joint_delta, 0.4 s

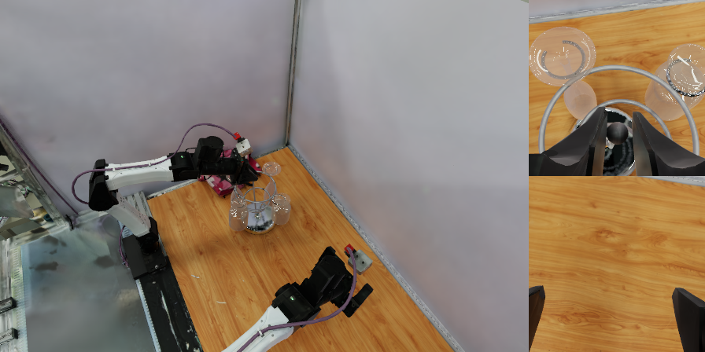R joints 11 90 89 -28 4 0, 455 -222 302, 86 12 -49, 15 -99 3, 93. L joints -11 73 68 -13 0 0, 409 229 310, 93 -18 -33, -18 -98 3, 16. Camera 88 -442 1174, 31 57 -76, 88 -47 0

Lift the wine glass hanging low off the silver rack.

L504507508483492513540
